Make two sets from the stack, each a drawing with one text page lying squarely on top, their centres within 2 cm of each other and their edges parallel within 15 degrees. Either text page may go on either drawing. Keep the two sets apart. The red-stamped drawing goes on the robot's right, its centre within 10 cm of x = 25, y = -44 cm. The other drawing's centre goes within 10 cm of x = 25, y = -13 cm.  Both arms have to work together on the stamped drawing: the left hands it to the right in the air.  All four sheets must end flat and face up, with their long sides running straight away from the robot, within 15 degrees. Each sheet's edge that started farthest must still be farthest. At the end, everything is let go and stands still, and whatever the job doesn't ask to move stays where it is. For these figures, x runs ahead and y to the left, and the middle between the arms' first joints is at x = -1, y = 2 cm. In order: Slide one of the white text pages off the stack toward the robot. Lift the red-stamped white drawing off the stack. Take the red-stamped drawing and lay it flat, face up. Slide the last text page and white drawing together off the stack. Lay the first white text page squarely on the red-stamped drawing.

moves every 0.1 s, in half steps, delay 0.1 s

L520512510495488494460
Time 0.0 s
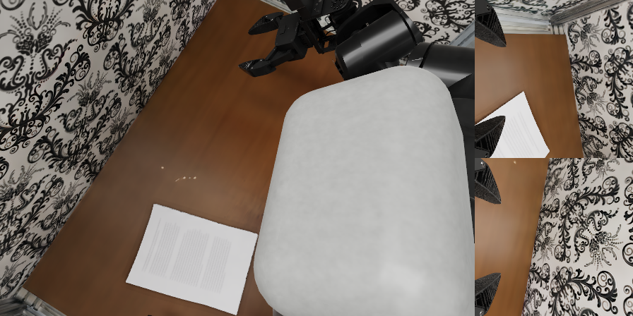C575 R501668360422560517524504597092e598655293 L441697203440557557569499573092e561631153

L538524522493478487460
L553526538494474485460e529480513
L551528537494474485460e521482505
L557528540494476485475
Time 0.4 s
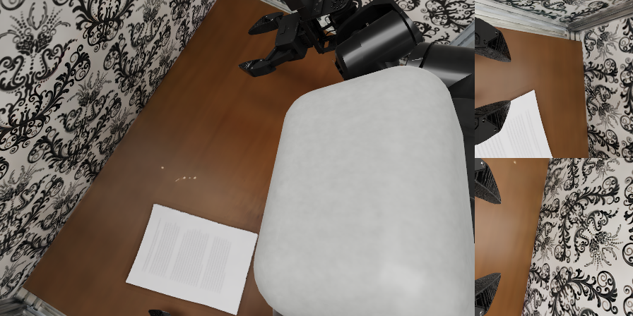C575 R501668360422560517524504597092e598655293 L447702206437564543556499583050e565630157

L553528538494476485485
L534514530499486491495e504498502
L526510526499488491500e497500492
L527516517496486491500
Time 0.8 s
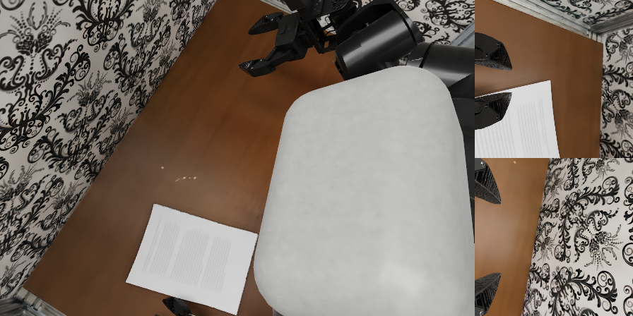C575 R501668360422560517524504597092e598655293 L456707211437572531543499590031e568629160

L529514526499486491500
L520508518498490494500e495504496
L516506515499492496500e488504487
L513508511498494497500
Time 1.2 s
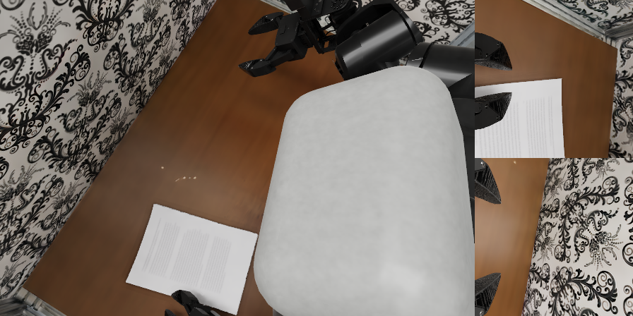C575 R501668360422560517524504597092e598655293 L461709214439576523534499594031e568629161

L514508512498494497500
L513508511498494497500e489506491
L511508512499494496500e481506481
L510506510498496497500
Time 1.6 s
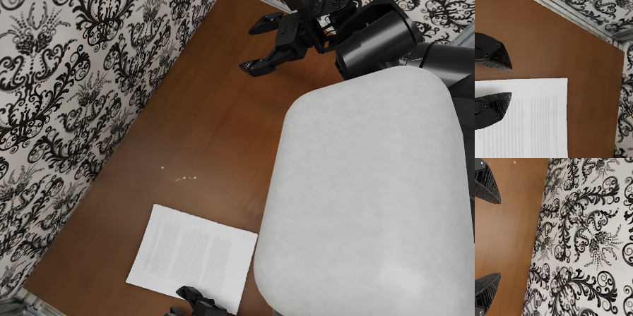C575 R501668360422560517524504597092e598655293 L463711215440578519529500596031e567630160

L510506510498494497500
L507504507e484504482
L504502505e482500476
hold
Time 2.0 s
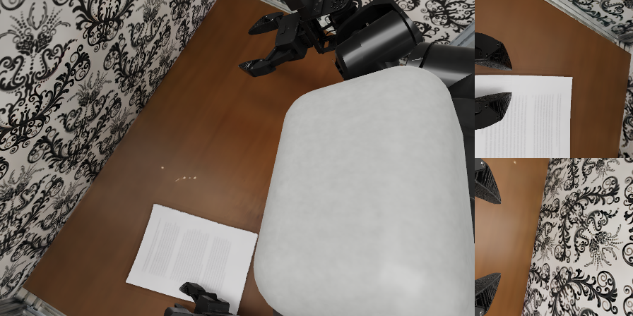C575 R501668360422560517524504597092e598655293 L465712216441579516526500597031e565631159

hold
hold
hold
L497504500
L496510498501498502500
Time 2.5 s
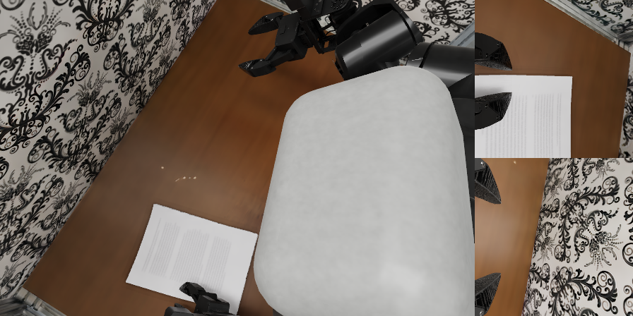C575 R501668360422560517524504597092e598655293 L465712217441579516526500596031e563631157

L496510498e480502475
L502512499e470502465
L500514500
L501512502
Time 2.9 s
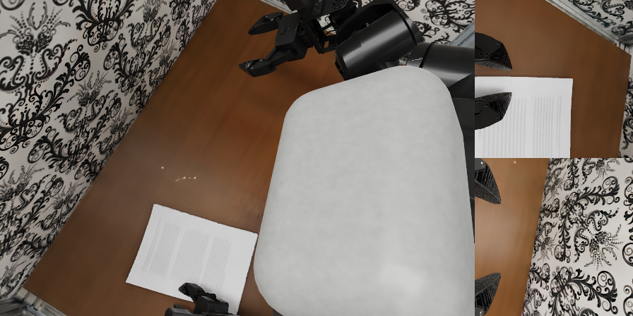C575 R501668360422560517524504597092e598655293 L464714216440578516525500597031e560631153

L501510502e472502476
L500512500e465502469
L500512500
L501512502
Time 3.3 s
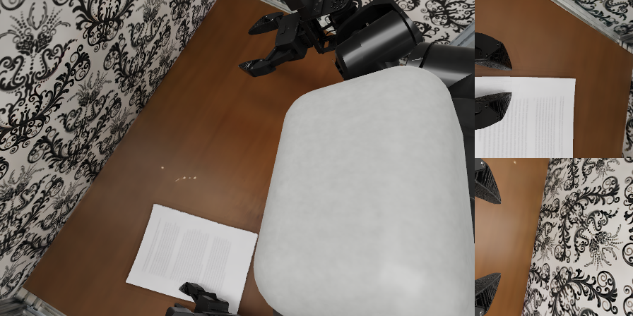C575 R501668360422560517524504597092e598655293 L464716216440578516525500597031e556632149

L500512503
L501510502e474502482
L501510502e471502477
L500512500
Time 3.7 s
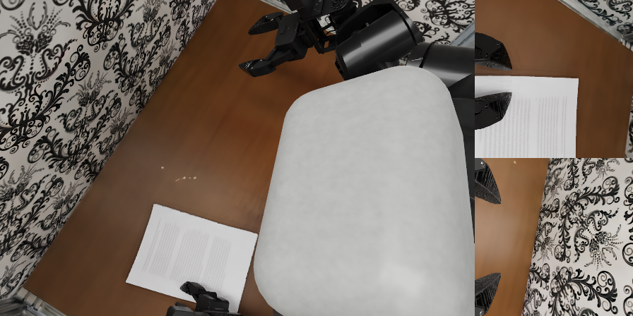C575 R501668360422560517524504597092e598655293 L464718216440578516525500597031e554632148

L501510502
L501510502
L500512503
L501512502e484504492
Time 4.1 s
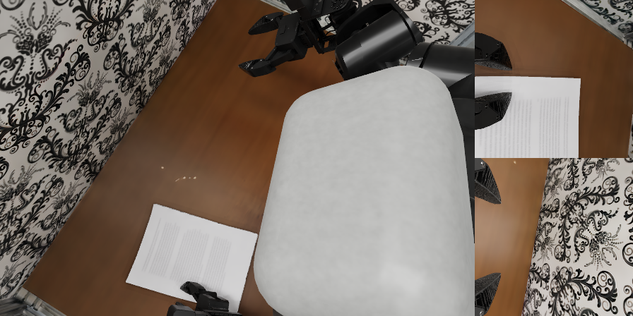C575 R501668360422560517524504597092e598655293 L464720216440578516525500597031e551632146

L500500500
L500500500500500500500
hold
hold
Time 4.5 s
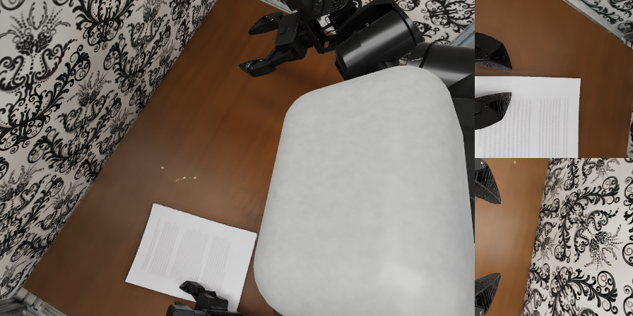C575 R501668360422560517524504597092e598655293 L464720216439578516525500597031e550633145

hold
L503494500500500500489
L503486500500500500489
L502488499500500500492
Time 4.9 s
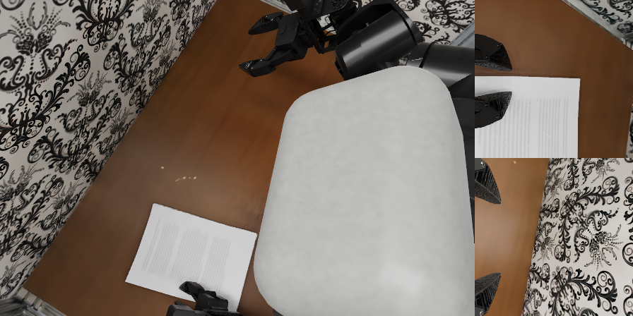C575 R501668360422560517524504597092e598655293 L464720216439578516525500597026e550633145

L499494498
L498498497
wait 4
L500498500500500500495
L498498501500500500495
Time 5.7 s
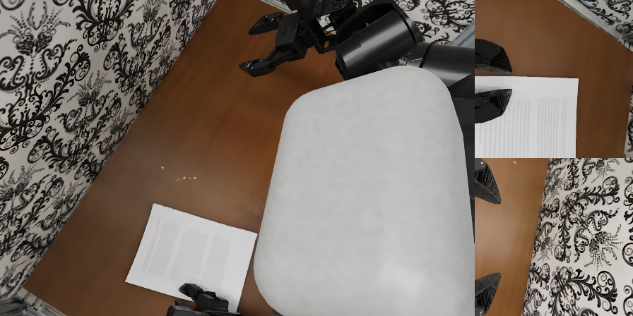C575 R501668360422560517524504597092e598655293 L464719216439578516525500597020e550632145

L498498501500500500495
L498500501500500500495
L498500501500500500495
L498500501500500500495
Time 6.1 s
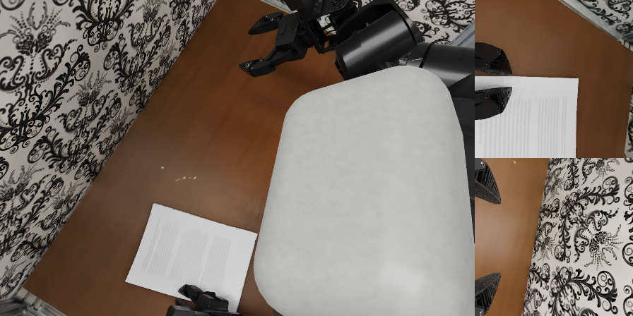C575 R501668360422560517524504597092e598655293 L464719216439578516525500597014e550632145

L500500500500500500495
L500498500500500500495
L500500500500500500495
L500500500500500500495
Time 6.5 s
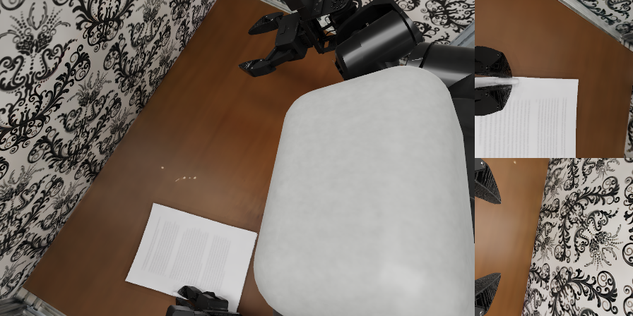C575 R501668360422560517524504597092e598655293 L464719216439578516525500597008e550632145

L500500500500500500495
L500500500500500500495
L500500500500500500509
L500482500
L501464502
